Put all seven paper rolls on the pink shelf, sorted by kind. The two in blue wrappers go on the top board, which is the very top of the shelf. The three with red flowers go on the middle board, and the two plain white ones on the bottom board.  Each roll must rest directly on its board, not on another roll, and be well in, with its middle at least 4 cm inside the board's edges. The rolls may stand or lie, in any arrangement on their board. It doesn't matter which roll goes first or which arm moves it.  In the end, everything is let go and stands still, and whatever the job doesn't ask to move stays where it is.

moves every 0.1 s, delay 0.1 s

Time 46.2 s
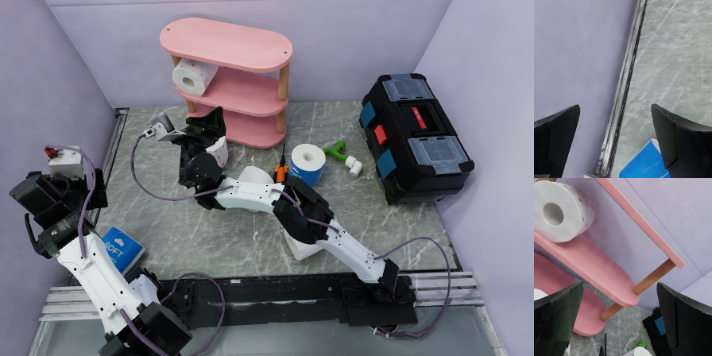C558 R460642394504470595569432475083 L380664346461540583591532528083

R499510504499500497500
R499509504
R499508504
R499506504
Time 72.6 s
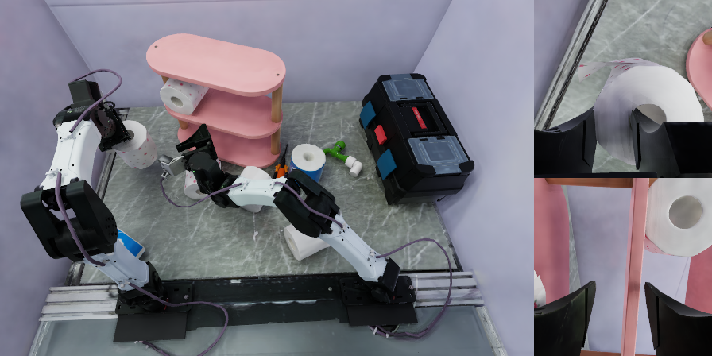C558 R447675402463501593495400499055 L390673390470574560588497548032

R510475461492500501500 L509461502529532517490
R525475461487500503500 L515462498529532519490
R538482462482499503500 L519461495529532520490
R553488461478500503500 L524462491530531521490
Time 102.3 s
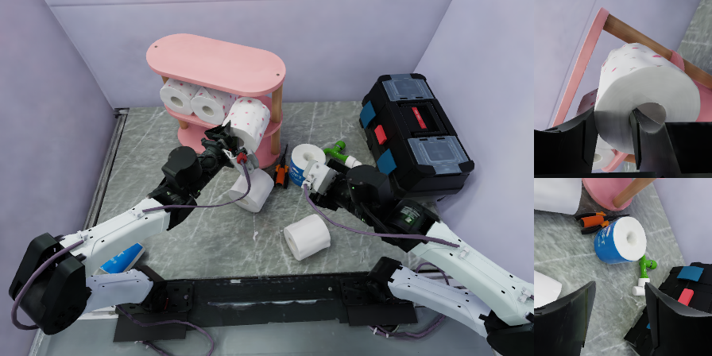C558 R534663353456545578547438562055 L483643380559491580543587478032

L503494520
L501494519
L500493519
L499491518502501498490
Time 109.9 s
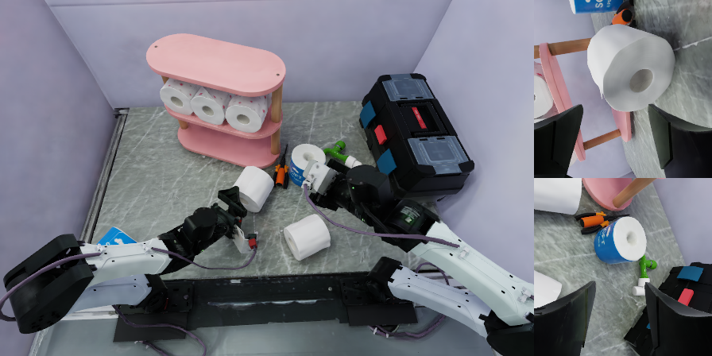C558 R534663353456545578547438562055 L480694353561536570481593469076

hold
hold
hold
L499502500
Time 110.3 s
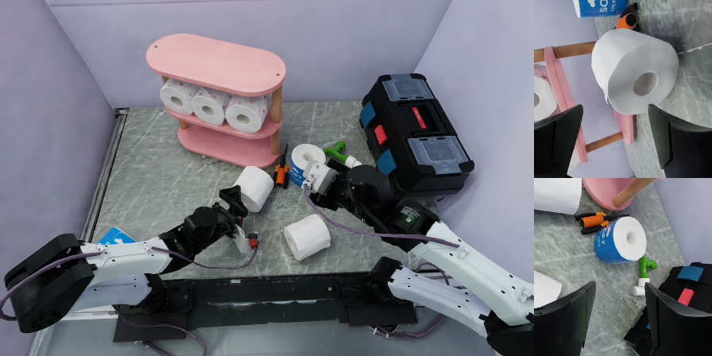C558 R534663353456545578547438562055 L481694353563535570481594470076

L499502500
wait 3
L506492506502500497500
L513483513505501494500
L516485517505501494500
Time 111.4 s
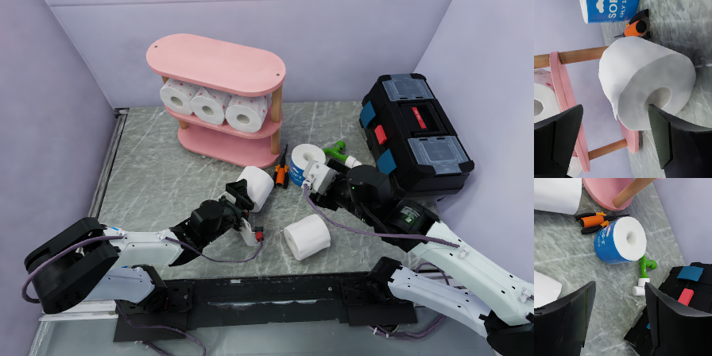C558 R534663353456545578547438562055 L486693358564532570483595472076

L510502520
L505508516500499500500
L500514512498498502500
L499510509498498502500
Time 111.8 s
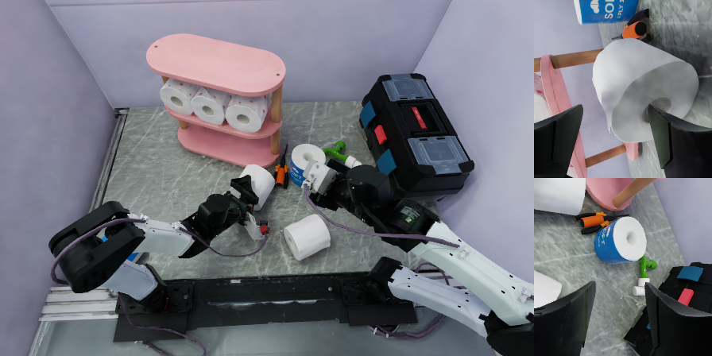C558 R534663353456545578547438562055 L489697363563533570483594471076

L500504508
L501498507
L500497505
L499498503
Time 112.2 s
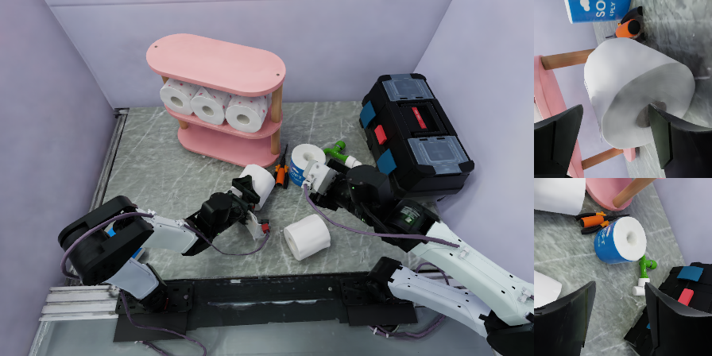C558 R534663353456545578547438562055 L489699365562535570481594470076

L498499501
L497499501500499500460
L497499500500499500460
L497498500500499500460
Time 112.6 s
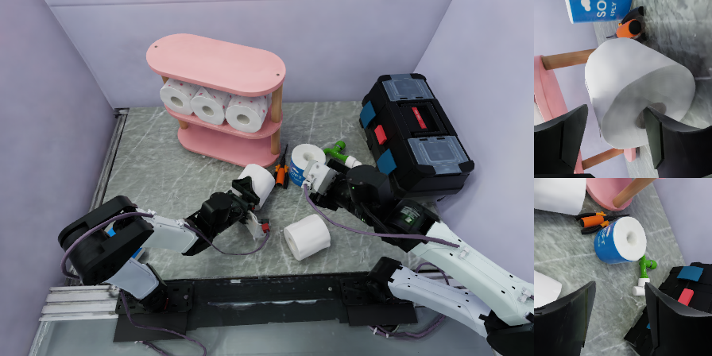C558 R534663353456545578547438562055 L489698365562534570482594471054

L496503499499499501460
L495505496495500505460
L494506494491500508462
L494495492492502507462
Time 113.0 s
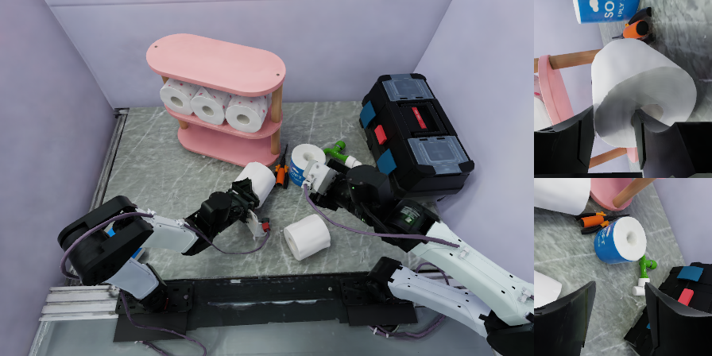C558 R534663353456545578547438562055 L489696366563533571482594472038

L495487490494503504463
L494482487497506499464
L494477487501507494465
L494478485502509491466
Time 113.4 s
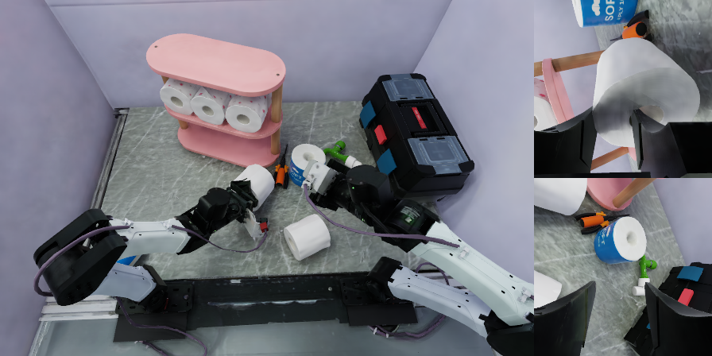C558 R534663353456545578547438562055 L489692363565537567479593469035

L494485480502512490466
L500488471500518488490
L506484466501524485490
L517465465504530480490
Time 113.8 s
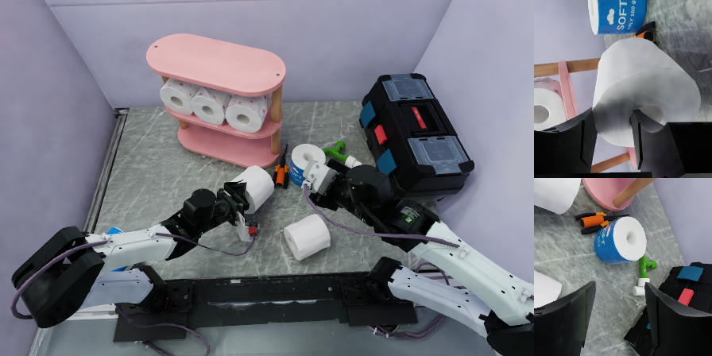C558 R534663353456545578547438562055 L488688357574531559485594470034

L524451466507535477490
L518464473503533479490
L507484477498531483490
L480503496495517488490
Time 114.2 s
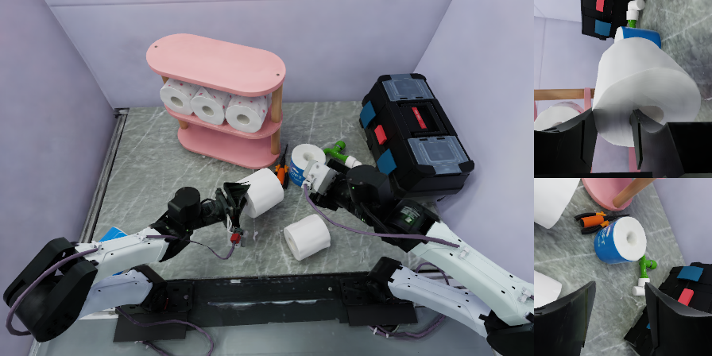C558 R534663353456545578547438562055 L493679351591515538495597476034

L458515509494505491490
L436511522499490494490
L426503530505481495490
L421496533511473499490
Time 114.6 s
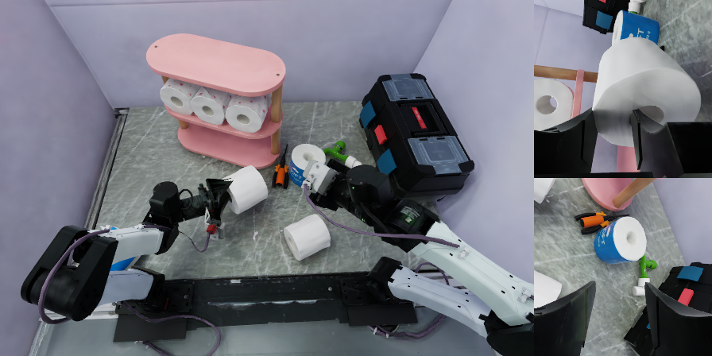C558 R534663353456545578547438562055 L477683358591510541503596471033

L418494533514469502490
L419489534518466508490
L419483538522462514490
L436483536524467519490
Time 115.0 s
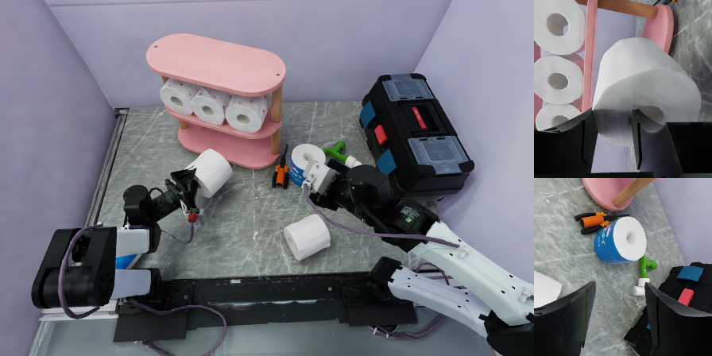C558 R534663353456545578547438562055 L451682370572505569508598484033

L451485533524473523490
L470490530521482523490
L482489529521488523490
L493489524518494520490
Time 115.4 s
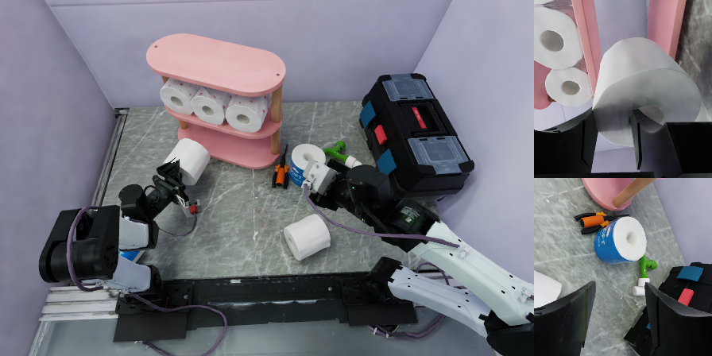C558 R534663353456545578547438562055 L437683380554506584492600498033

L501492519516498517490
L504497511510500512490
L504504506505501508490
L501501503504500505490
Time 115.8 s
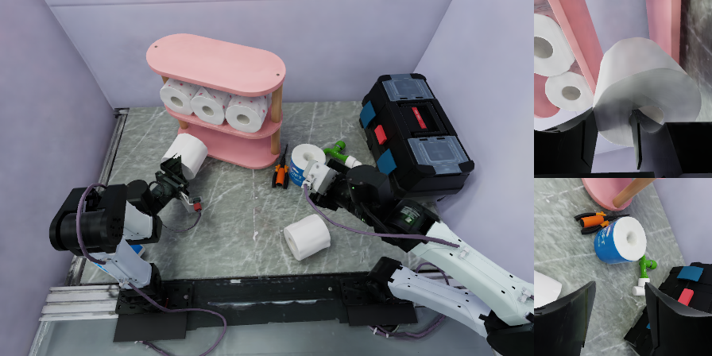C558 R534663353456545578547438562055 L436686385552508585477597505033

L501496503504499503490
L500491502505499502490
L500489502505499502490
L499489502505499501490
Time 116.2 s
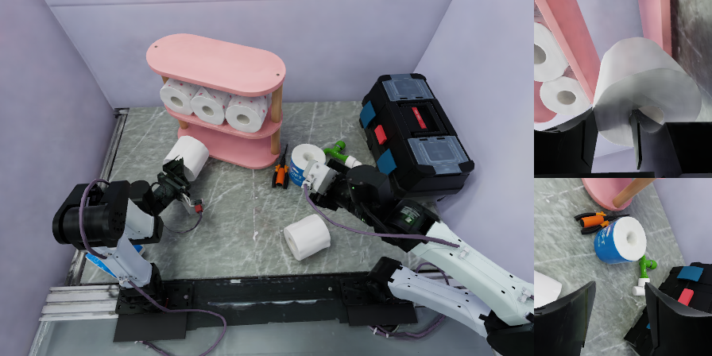C558 R534663353456545578547438562055 L436688385552510585475597504033

L499490502505499501490
L499490502504499501490
L499493502503499501490
L500496501
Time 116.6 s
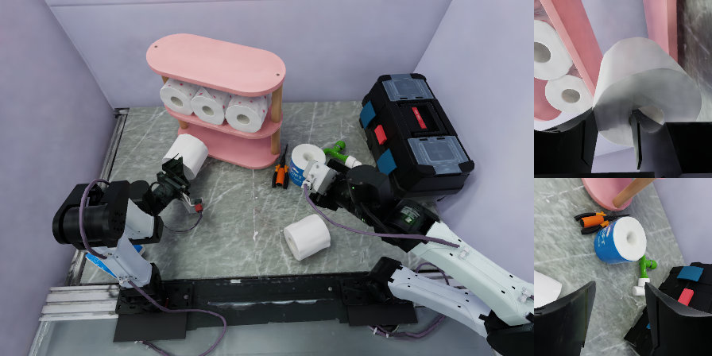C558 R534663353456545578547438562055 L436687386552508585474596507033

L500497501
L500497500
L500498500
L500498500
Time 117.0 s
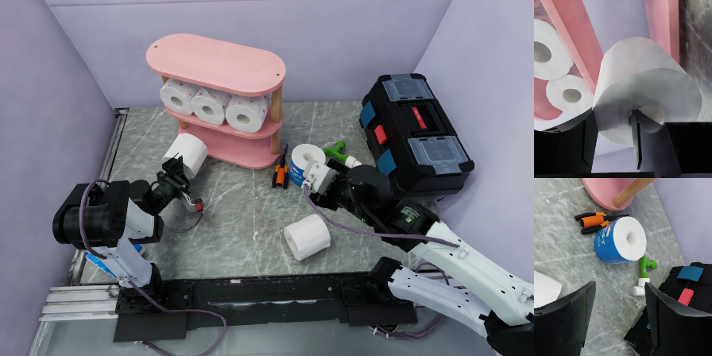C558 R534663353456545578547438562055 L436686386551507585474596507033

L500498500
hold
hold
hold
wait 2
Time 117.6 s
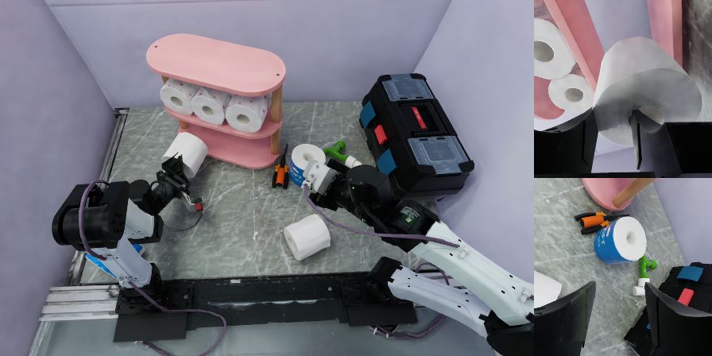C558 R534663353456545578547438562055 L436685386551507586474596508033

L501504497493501492490
L501507494487503483490
L502501495486504477490
L504497496485506473490
L501500499485504472490
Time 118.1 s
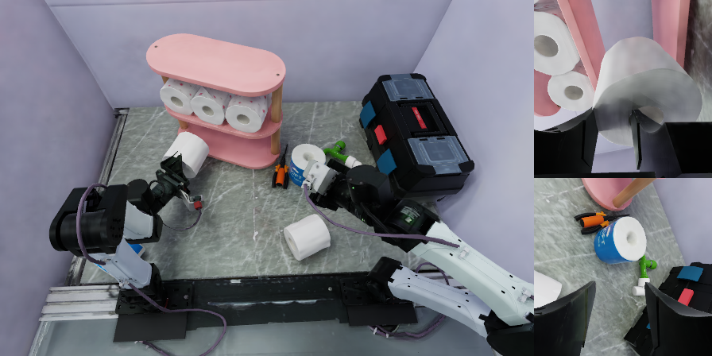C558 R534663353456545578547438562055 L437684385553505584485599504033

L498501501484503472490
L495502503486502475490
L493501505488501477490
L494500507492502483490
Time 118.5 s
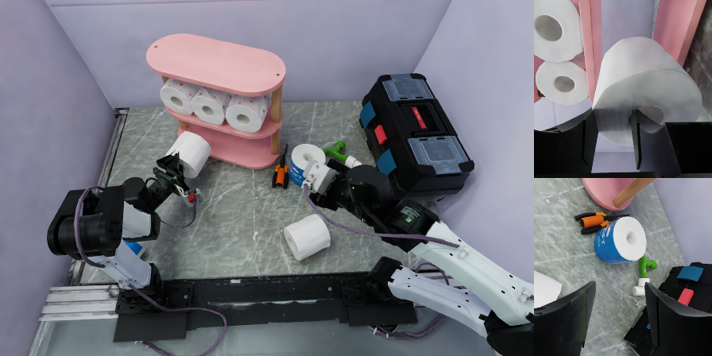C558 R534663353456545578547438562055 L437682386555501583508600494032

L497502508495503487490
L495513507493502491490
L493523505492500494490
L493520502492499496490
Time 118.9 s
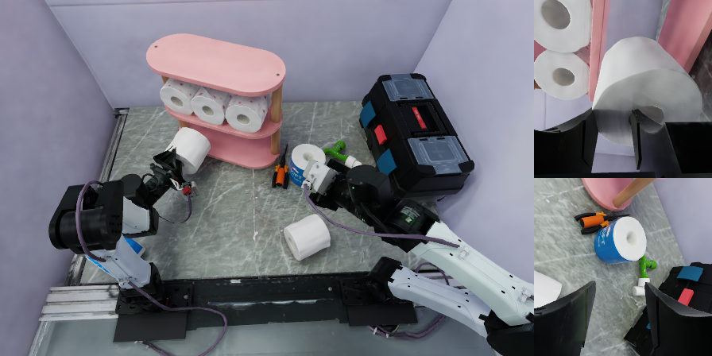C558 R534663353456545578547438562055 L435681388556497583518598492032

L495516501494500497490
L497510500496500497490
L497509500496500497490
L498510500496500497490
L498510499496500497490
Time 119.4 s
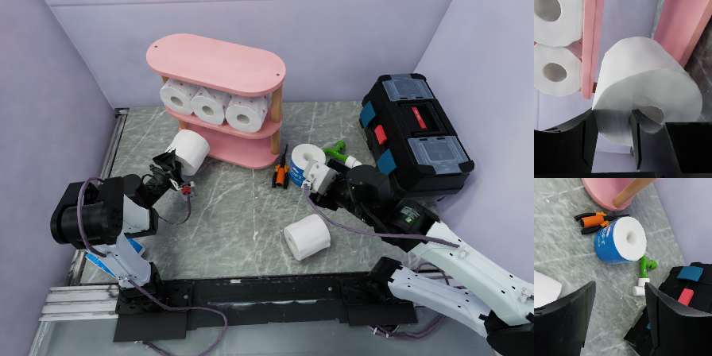C558 R534663353456545578547438562055 L434683389555498584519598490032

L499509499496501497490
L499505499497501498490
L500502499
hold
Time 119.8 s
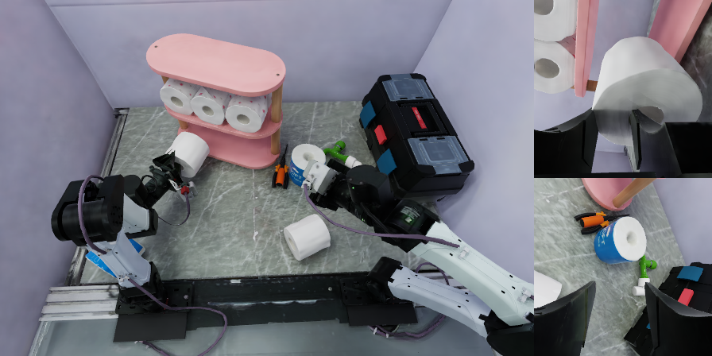C558 R534663353456545578547438562055 L434686389555500584521597486032

hold
hold
hold
hold
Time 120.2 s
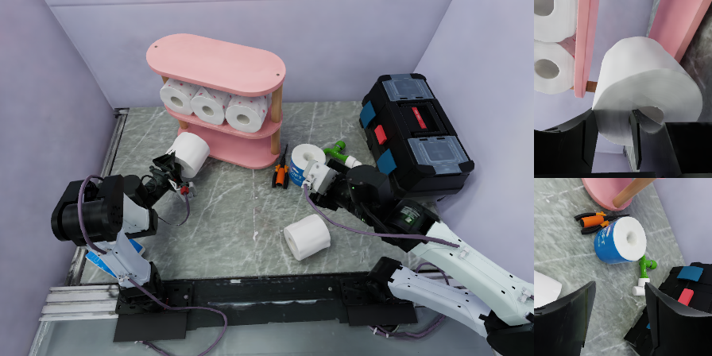C558 R534663353456545578547438562055 L434686388556500583522597486032

L499498509500495501490
L498496519500490501490
L503496528500491501490
L508498533500493501490
L509505535499495501490
L509510535497496501490
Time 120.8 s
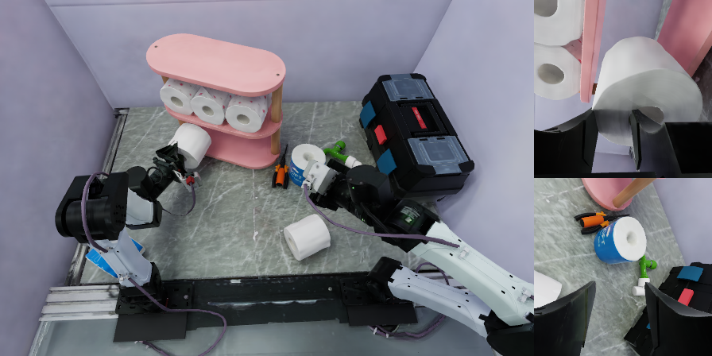C558 R534663353456545578547438562055 L436683397552498585522597490032

L510511535497497501490
L512508535498497501490
L513507534
L514507532498498501490
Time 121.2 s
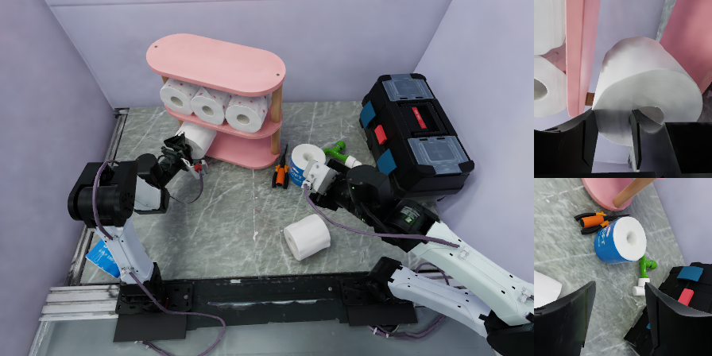C558 R534663353456545578547438562055 L439684408551499586522597489032

L512504528500499501490
L511500526503499501490
L509509518500499501490
L508519511497500501490
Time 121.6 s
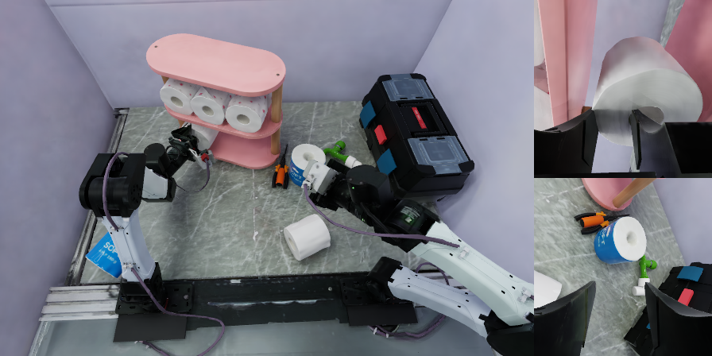C558 R534663353456545578547438562055 L443685417552498586521597489032

L506516504
L504510502
L503504501
L503504501
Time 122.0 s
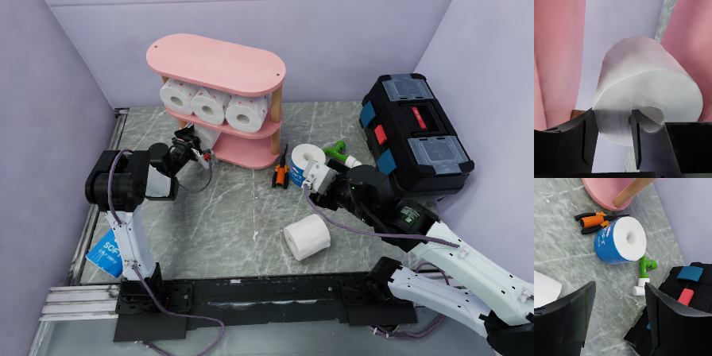C558 R534663353456545578547438562055 L443689418552500585521597488032

L503505501499499501529
L503506501499499501529
L502507501499499501530
L501513499497500500506
L498510492498501501506
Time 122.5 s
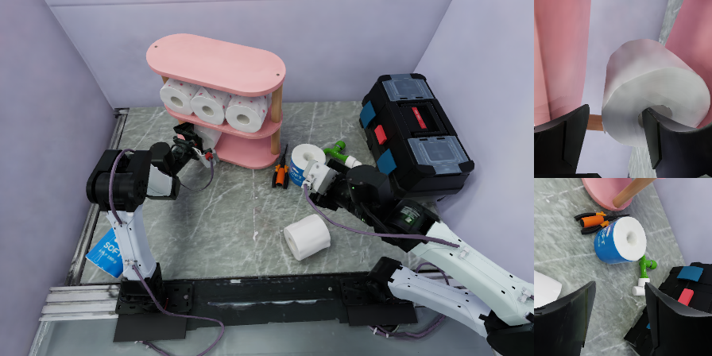C558 R534663353456545578547438562055 L445688419552498585521597489061

L497504485500502500500
L495500480500502500508
L495500475500502500505
L492496474500502500508
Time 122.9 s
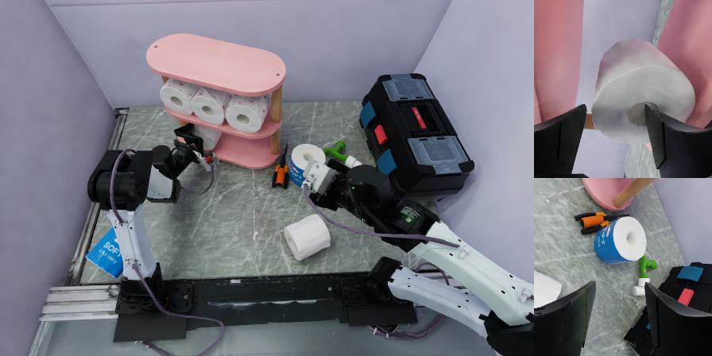C558 R534663353456545578547438562055 L445690416553499585521597488069

L489491472501501500505
L488491471501501500508
L487492470500500500505
L488491476500499500508
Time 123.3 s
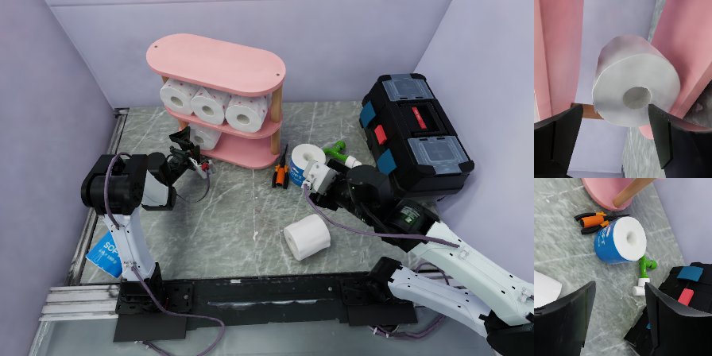C558 R534663353456545578547438562055 L442690410553500585521597487077

L487490481500498500505
L491491487
L493496490
L496501491
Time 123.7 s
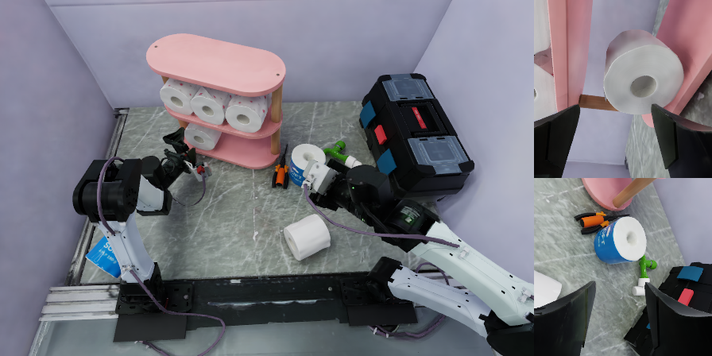C558 R534663353456545578547438562055 L440687406552499586521597488083

L497502492
L497502492
L497502492
L498501493
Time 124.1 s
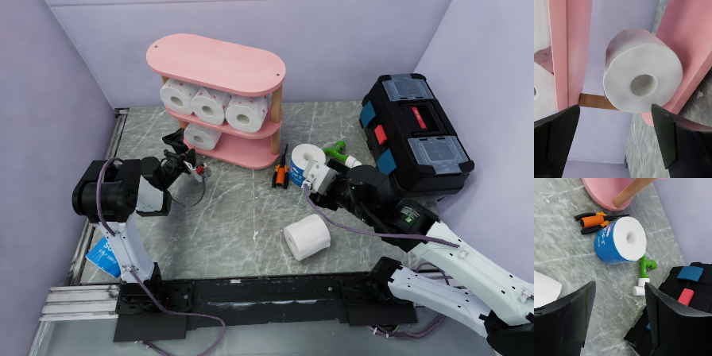C558 R534663353456545578547438562055 L439688405551500586521597487083

L499498496
L500499498
hold
L500503499
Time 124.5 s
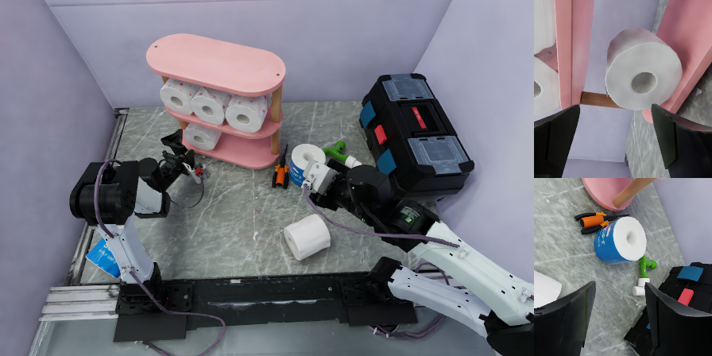C558 R534663353456545578547438562055 L439687404551499586521597488083

L500503500
L500502500
hold
hold
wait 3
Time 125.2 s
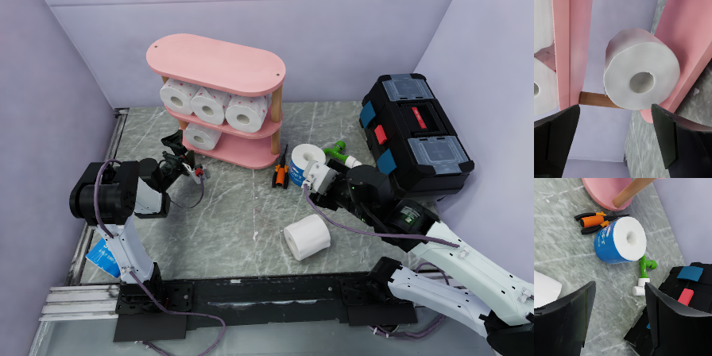C558 R534663353456545578547438562055 L439688404552500586521597487083

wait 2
R510502503500504500500 L510510487496504502500
R520504506499508500500 L519521473492508504500
R534501513500514501500 L535524458490514505500
R541499518501518501500 L546521451490519505500
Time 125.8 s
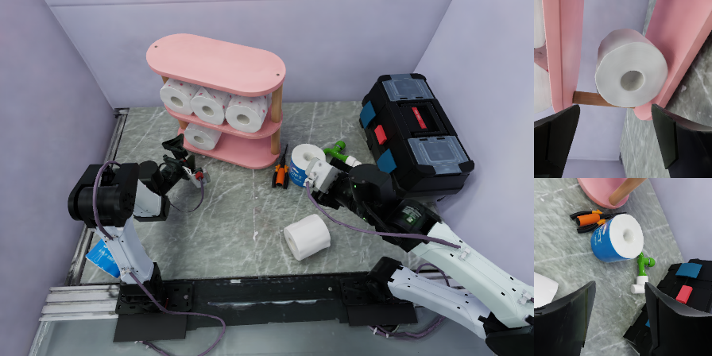C558 R537662354459544580551438560055 L440691399553505584520596482083

R544500519501519501500 L558514448492524504496
R543502518500519500500 L562510446493526503500
R538502515500517500500 L562510445493527502494
R534503513500515500500 L562511443493527502500
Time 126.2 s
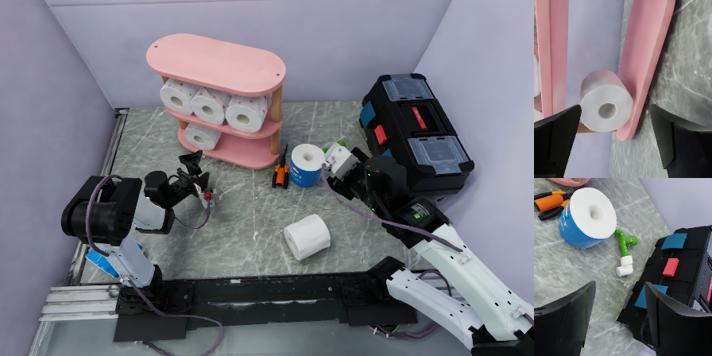C558 R552661361477543587563438547055 L457694384570513570511595471080

R526504509499511500500 L559511443492525501495
R521504507499509500500 L556511443491523501500
R511503504499505500500 L554510442491522501500
R505503502 L552510441491521502500
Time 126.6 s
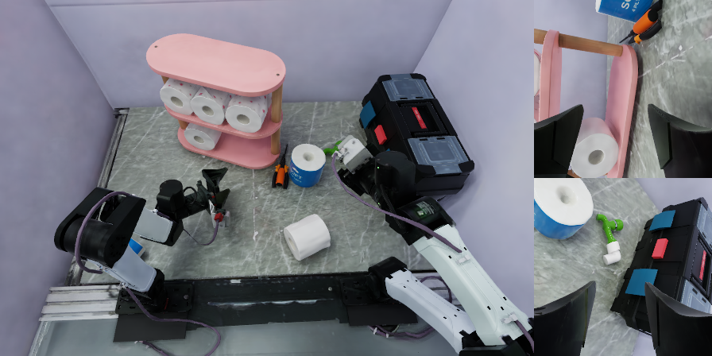C558 R561661363488543590568438538055 L477695366585516550502594465075

R501503502 L549510439491520502500
R501502501 L546511438490518502500
R501502501 L544506443491516502500
R501502501 L543500447493514501500
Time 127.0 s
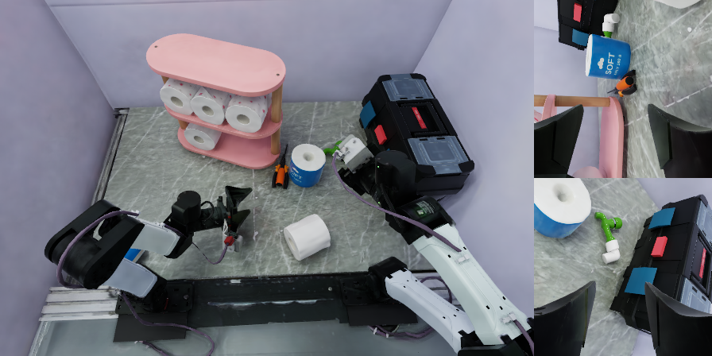C558 R562661363489543590569438538055 L494695346595519526492592463075

R501502501 L539499452493513501500
L536499457493512501500
L532500465493510501500
L531496471495509501500
